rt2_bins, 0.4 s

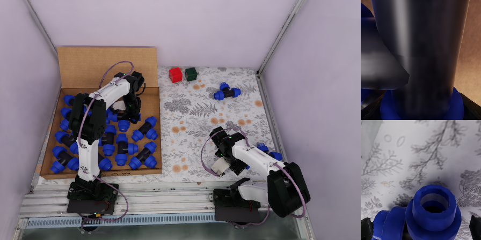R 153 -288 54, 10 -35 -93, 74 65 -17, 87. L 345 174 70, -9 -7 -99, 99 5 -10, 55. Camera -182 3 989, 50 -5 -87, 3 -100 7

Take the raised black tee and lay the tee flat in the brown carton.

0 129 124 119 128 127 126 19 128 128 118 128 128 128 146
